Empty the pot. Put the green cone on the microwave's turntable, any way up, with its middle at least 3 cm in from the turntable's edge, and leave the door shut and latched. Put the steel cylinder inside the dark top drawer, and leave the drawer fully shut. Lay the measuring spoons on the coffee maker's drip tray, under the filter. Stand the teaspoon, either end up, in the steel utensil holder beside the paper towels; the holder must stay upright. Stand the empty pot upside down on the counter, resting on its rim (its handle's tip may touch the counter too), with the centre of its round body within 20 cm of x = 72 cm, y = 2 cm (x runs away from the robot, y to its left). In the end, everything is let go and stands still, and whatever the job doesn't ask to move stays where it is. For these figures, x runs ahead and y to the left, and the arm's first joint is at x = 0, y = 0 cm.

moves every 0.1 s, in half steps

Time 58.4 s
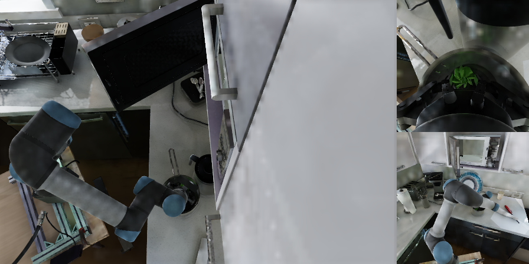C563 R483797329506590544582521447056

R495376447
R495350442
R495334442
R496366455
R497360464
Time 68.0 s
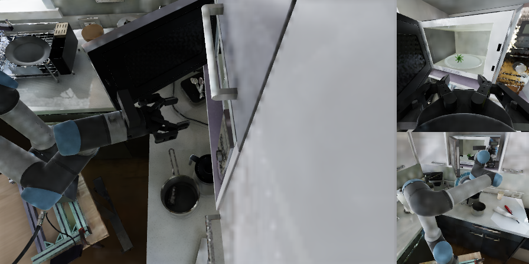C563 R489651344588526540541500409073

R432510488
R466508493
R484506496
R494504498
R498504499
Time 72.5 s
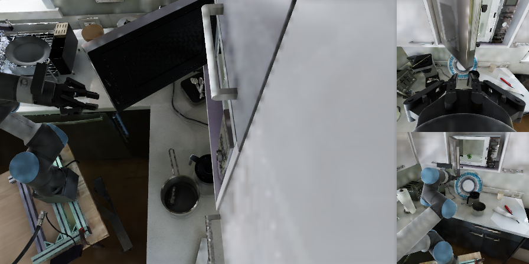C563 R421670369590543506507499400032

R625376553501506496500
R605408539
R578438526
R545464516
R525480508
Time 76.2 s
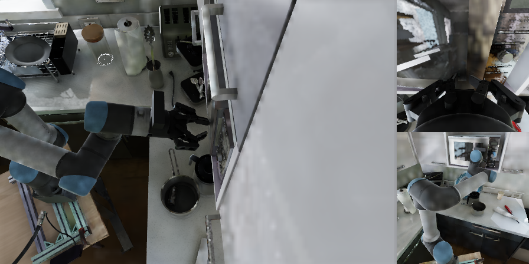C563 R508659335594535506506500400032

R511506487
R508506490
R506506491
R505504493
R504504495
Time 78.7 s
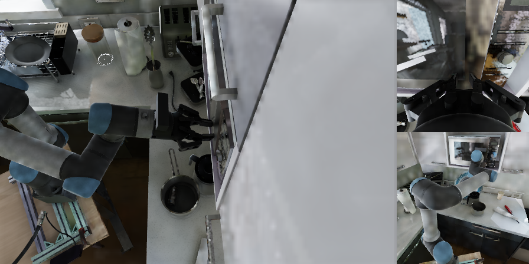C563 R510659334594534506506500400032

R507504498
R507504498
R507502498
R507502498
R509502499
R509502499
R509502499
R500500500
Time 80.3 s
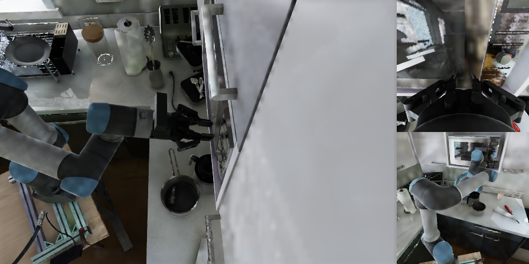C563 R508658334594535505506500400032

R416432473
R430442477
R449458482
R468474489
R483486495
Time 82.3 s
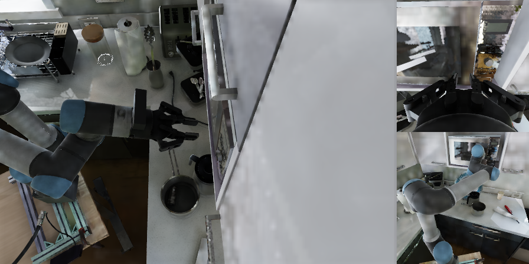C563 R499651330594535505506500400032

R518654389509506525500
R513756318520510542500
R510730338518510537500
R501678376514508529500
R478736341524510537500
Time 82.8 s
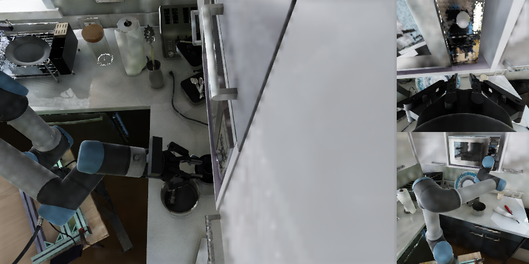C563 R501678310587549505501508400032

R479684378521506530500
R442786318535512542500
R447732355530510533500
R455680390525508525500
R412750358539512532500
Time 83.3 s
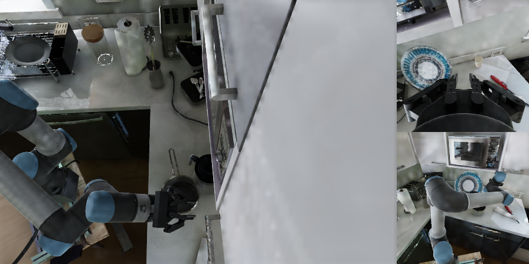C563 R495711288578562508494521402032

R425698391533510526500
R363794352553516534500
R382736385545514526500
R406680416536510518500
R355732409552518520500
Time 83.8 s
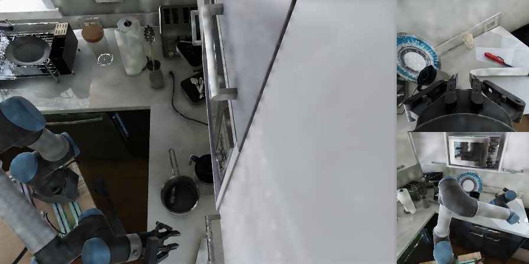C563 R480745270570570518483539410032

R382680434542514514500
R316750426564524517500
R351696448553520512500
R301732459572532509500
R345674478558526506500
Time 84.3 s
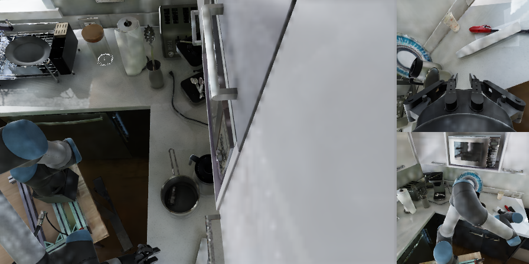C563 R457777260567568530471561426032

R311694495574536499500
R357642504556528499500
R334650523568538492500
R328642540574548486500
R326630554579554479500
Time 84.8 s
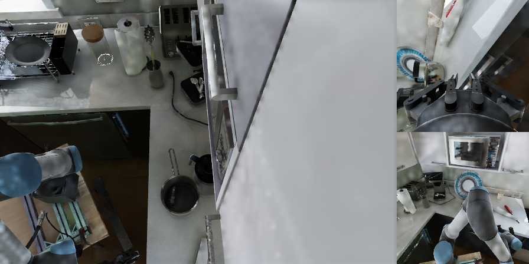C563 R432802260574555538462582458032

R343608561576558476500
R374578558565552476500
R413550547549542480500
R446528533533528487500
R470514521520516493500
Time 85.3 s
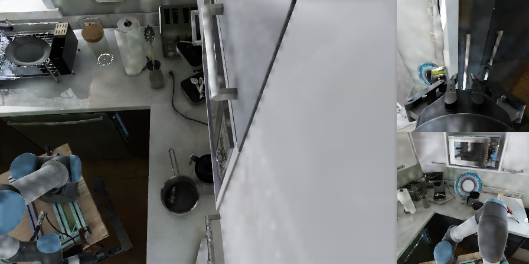C563 R414814268588535532465593494032

R485506511510508497500
R493502506505504498500
R496502505
hold
hold
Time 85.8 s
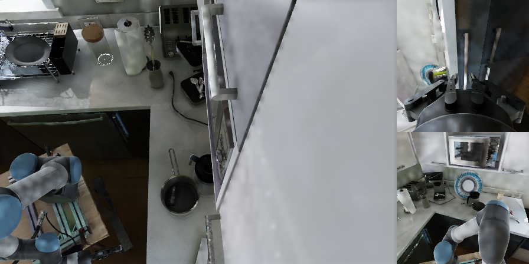C563 R413814269589533531466594498032

hold
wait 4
R503502497
R512508496499500502500
R524518494499500504500
R540528492
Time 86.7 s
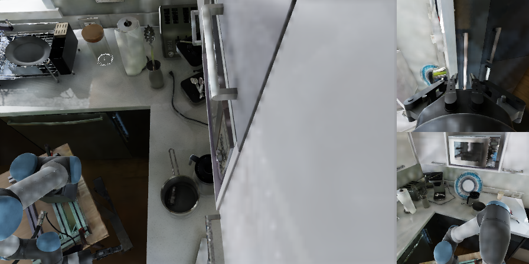C563 R414815269589533531466594498032

R554538493498502506500
R569544495498502506500
R581548502
R590546512
R596544523
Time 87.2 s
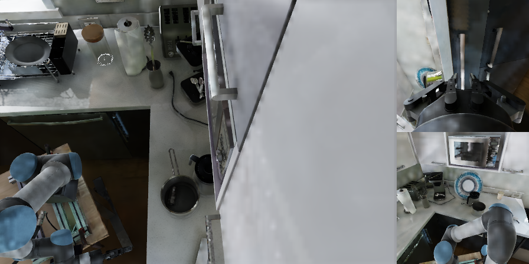C563 R424822269588536530463593498032

R596538534
R593534543499500497500
R586526549500498496500
R576520551500498494500
R563514548500498494500
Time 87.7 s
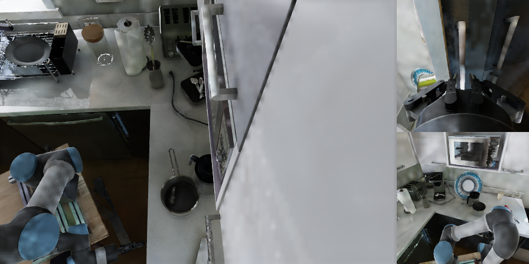C563 R437827275589535530464593498032

R545510539
R530506527
R518504515
R510502508
R506500502
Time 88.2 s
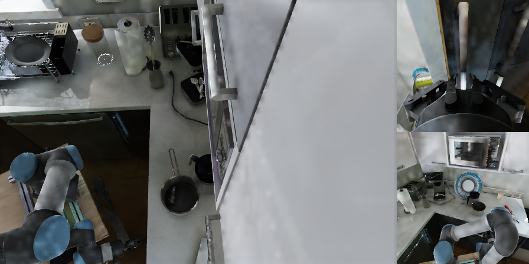C563 R441828279589533531466594498032

hold
hold
hold
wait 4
R499500502500500500468
R499500502500500500468
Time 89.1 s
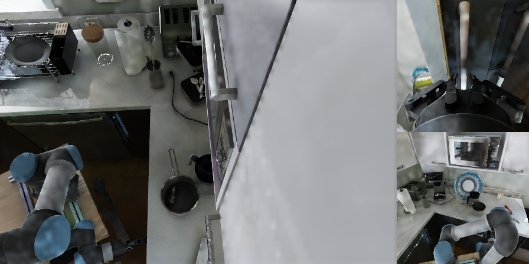C563 R442828279589533531466594498032

R499500502500500500468
hold
R499500502502500501483
R494500500502500501485
R496500500502500501485
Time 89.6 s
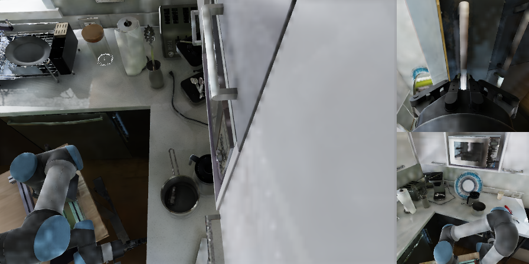C563 R442828279589533531466594498015

R496500500500500500485
hold
hold
hold
R486500499
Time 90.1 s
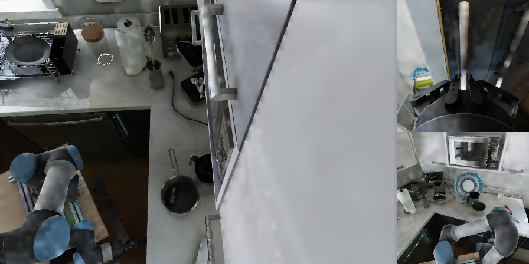C563 R441828279589533531466594498015

R475500499
R462500498
R456500498
R451500498
R449500497
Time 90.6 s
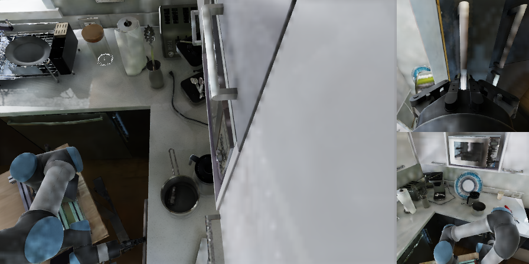C563 R436828278589532531466594498015

R448500497501498503490
R456500498
R456500498
R454500497
R451500498
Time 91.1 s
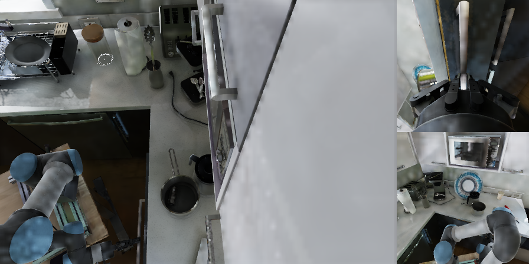C563 R430828278589533532466594498015

R449500497
R448500497
R448500497
R448500497
R456500498
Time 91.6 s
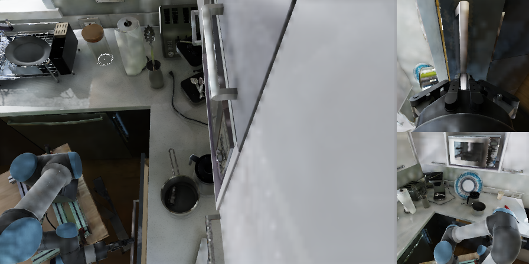C563 R423828278589533532466594498015

R456500498
R454500497
R451500498
R449500497
R448500497
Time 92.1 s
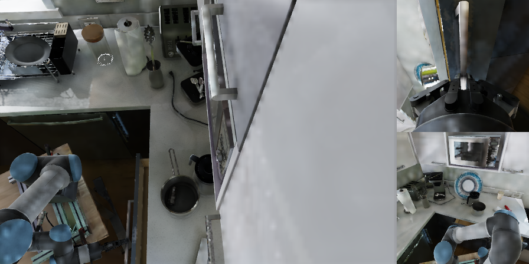C563 R416828277589533532466594498015

R448500497
R448500497
R454500497
R458500498
R460500497
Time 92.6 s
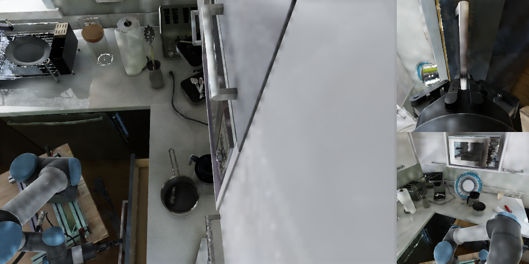C563 R409828277589533532466594499015

R462500498
R465502497
R468502498
R470502499
R473500498
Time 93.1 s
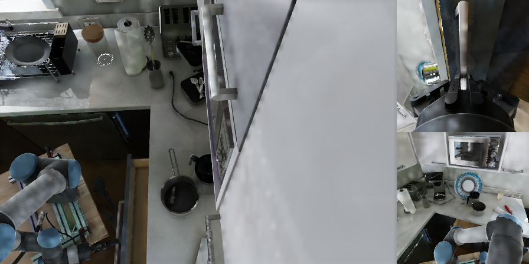C563 R405828277589533531466594499015

R475500499
R477500499
R479502498
R479502498
R481502499
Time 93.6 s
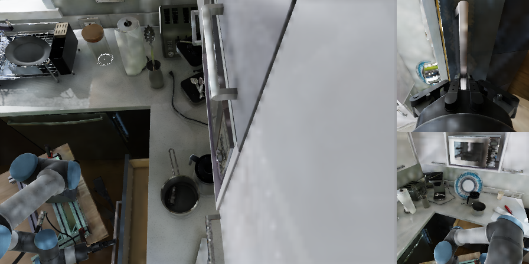C563 R402828276589533531466594499015

R483502500
R484500498
R486500499
R486502499
R487502499
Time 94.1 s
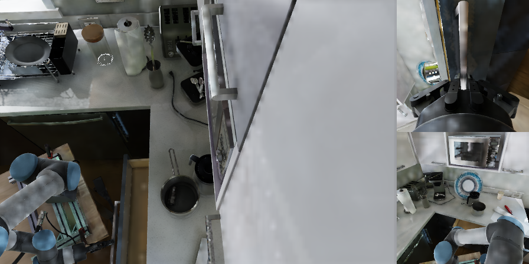C563 R400828276589533532466594499015

R487502499
R487502499
R487502499
R487502499
R487502499
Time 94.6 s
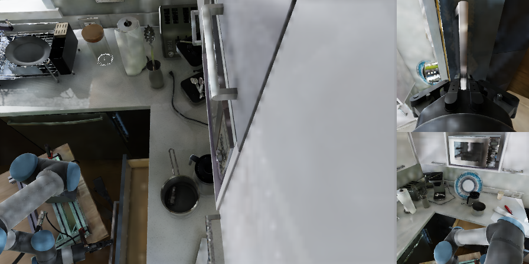C563 R399828276589533531466594499015

R487502499
R487502499
R487502499
R490502498
R492502499
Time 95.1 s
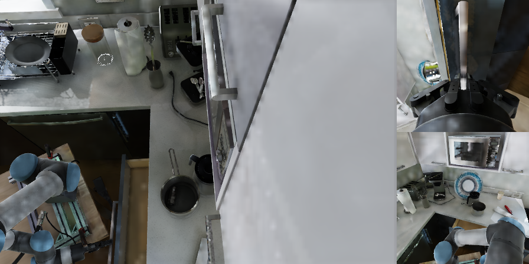C563 R398828276589533531466594499015

R494502500
R494502500
R496502500
R496502500
R496502499
R496502499
R496500499499500502527
R496500500499500502527
R496500500499500502527
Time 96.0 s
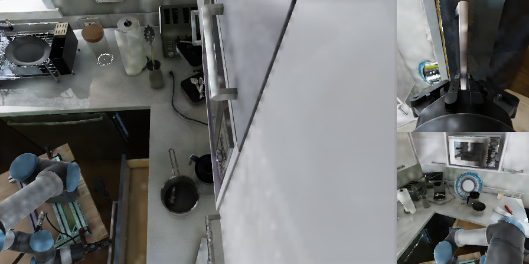C563 R398828276589533531466594499019

R496500499499500502527
R475486492499500502518
R455470484
R449440487489500506500
R450414491478502513500
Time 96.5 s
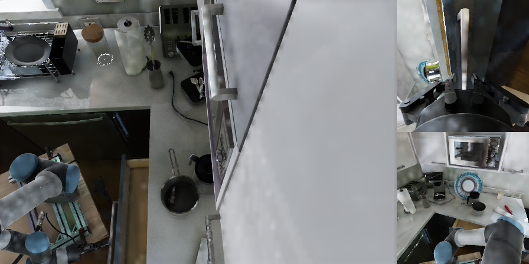C563 R394825275589534531465593498042

R465396501466502521500
R479386511457504526500
R493382519452502530500
R502382522448502533500
R517382528449496536500
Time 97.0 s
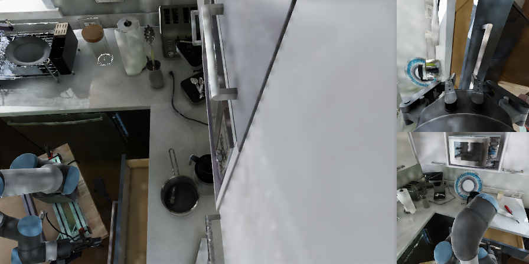C563 R391808276583552521452585479042

R528382532449492538500
R542382536452484539500
R552382538455480538500
R558382538457476539500
R563382537459474540500
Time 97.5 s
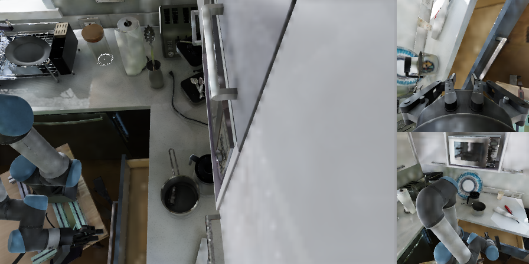C563 R397791281569571512440566455042

R565382536459474540500
R565380536458474542500
R549408528469480531500
R536434518479486522500
R520460510487492512500
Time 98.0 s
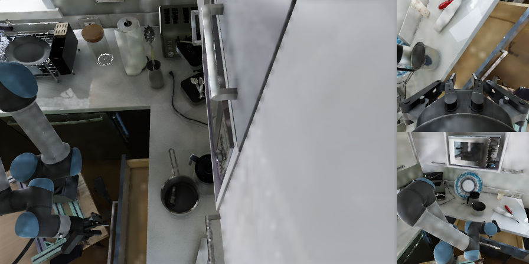C563 R405776285554584506436545438042

R510478506493496506500
R506488502
R502494501
R502496501
hold
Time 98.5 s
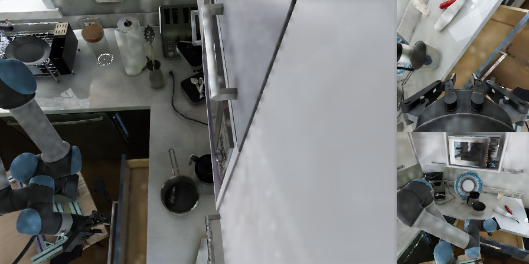C563 R406774286552585504436542436042

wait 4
R504498500504502501500
R511496500509504504500
R520492499514508508500
R529490498518512514500
R539486498523516518500
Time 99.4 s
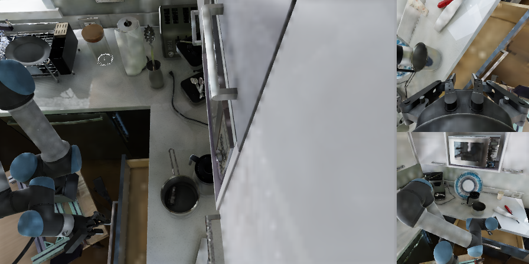C563 R408773286550586507433544440042

R550484498527520524500
R562482501530522529500
R573482505530526533500
R584482509530528538500
R596484514527532541500
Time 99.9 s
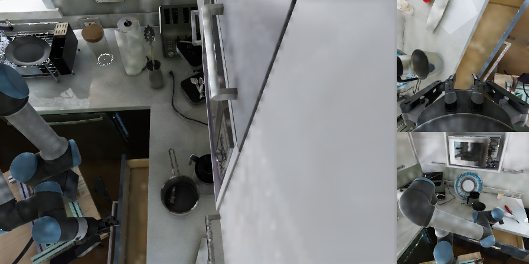C563 R417770286538591515420541456042

R604484519526534544500
R614486527522536547500
R621490537518538548500
R626492545513540550500
R631496556506540550500
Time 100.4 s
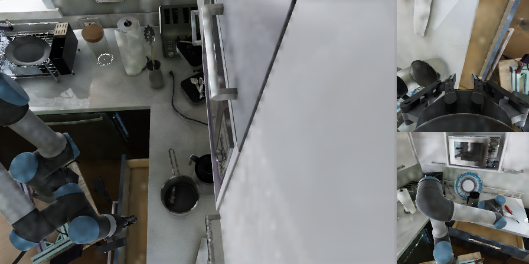C563 R434768290519596520406524476042

R633498565502540550500
R633502576496538548500
R632504584493538546500
R628506591488536542500
R622508595485534539500
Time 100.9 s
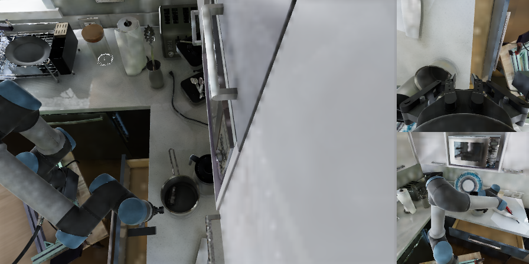C563 R454768301499598517400499496042

R612510598482532536500
R601512598479530531500
R592512594479526526500
R580514587480524522500
R566512578483520517500
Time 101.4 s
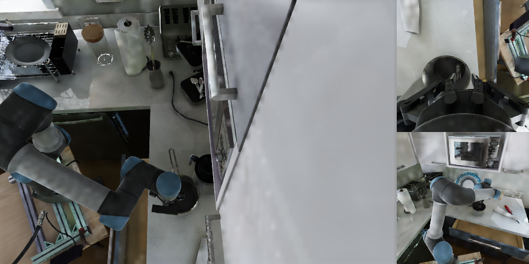C563 R469769315485599509402484512042

R551512563486516514500
R536510546489510511500
R522508530493506506500
R512506518496502505500
R507506509
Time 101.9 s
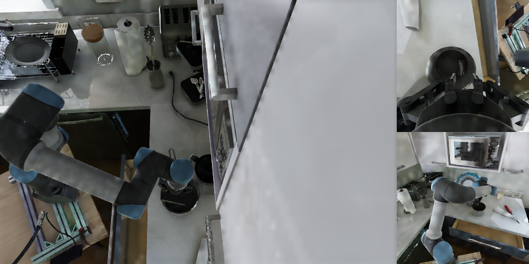C563 R474769321481598505404481518042

R504506506
R503506503
R502506501
R502504501
hold
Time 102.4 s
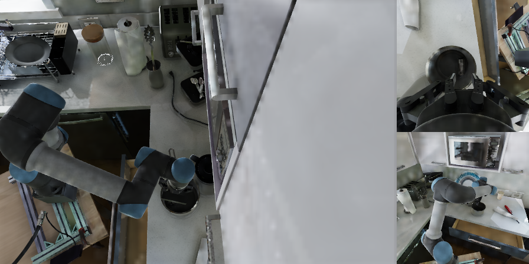C563 R475770322480598504404480518042

hold
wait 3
R497540501502500507500
R492628503503500525500
R481712510507498542500
R476734512508496546500
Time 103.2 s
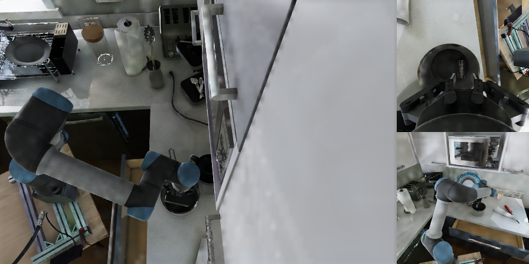C563 R474782322472596505406472517042

R477688510506498539500
R482626508505498526500
R490570505503498514500
R495534502502500507500
R497516501
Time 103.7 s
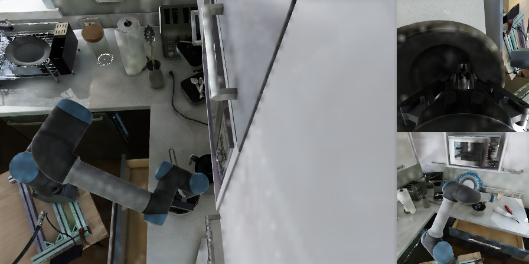C563 R472801323460591507410459516042

R497508501
hold
hold
hold
hold
R500498500500500500460
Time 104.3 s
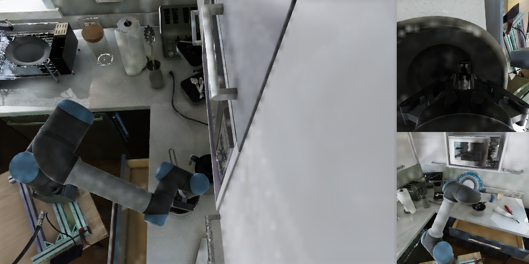C563 R471802323459591508410458516042

R500498500500500500460
R500498500500500500460
hold
R500498500500500500470
R500498500500500500469
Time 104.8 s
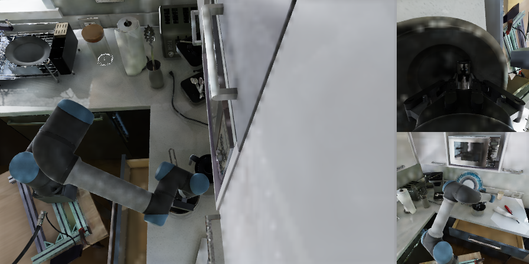C563 R471802323459591507410458516031

R507472498498500495469
R513448499497500490490
R519408495496502483490
R525374491494504476490
R508364484490516470490
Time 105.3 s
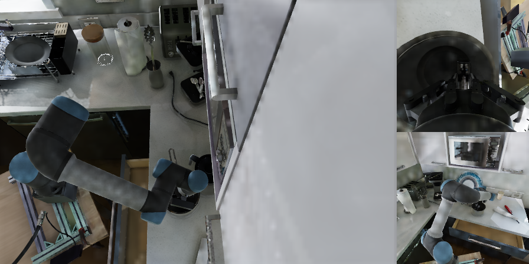C563 R473794323464593506408463517031

R492362476488526465490
R473374470486536464490
R459386467487542463490
R452396464486546464490
R447400464486548464490
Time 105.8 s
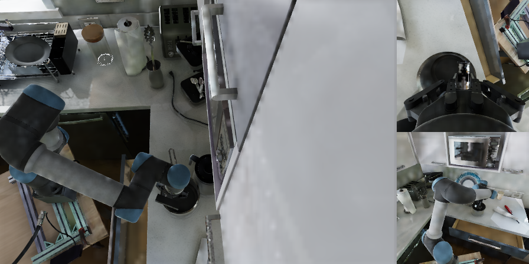C563 R469776319482598505408481535031

R446404464486550464490
R444404463486550464490
R458428471489538472490
R471450480493526480490
R484470487494514487490
